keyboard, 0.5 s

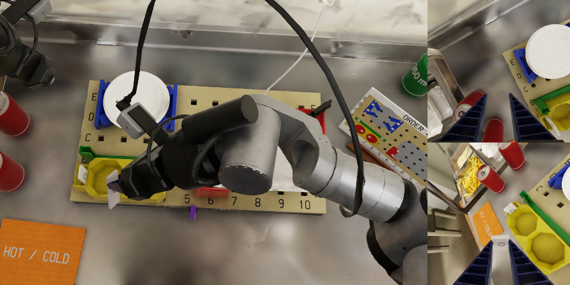R -142 678 175, -77 63 3, 47 55 69, 26. L -288 664 368, 9 94 33, 88 8 -47, 37. Camera 857, 3 94 34, 100 -3 0

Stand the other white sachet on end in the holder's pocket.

R> a63 r14 w25 i28 q21 j3 x26 L> x1
